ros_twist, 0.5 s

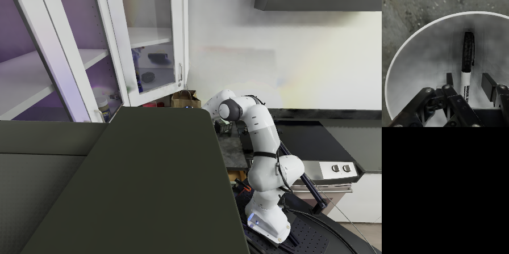R 663 -94 27, 0 -1 -100, -34 94 -1, 45. Camera -127 609 989, 59 -55 -59, -68 -73 0

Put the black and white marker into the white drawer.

twist: {linear: {x: 0.000, y: 0.000, z: -0.001}, angular: {x: 0.00, y: 0.00, z: 0.00}}
gripper: {position: 0.045}
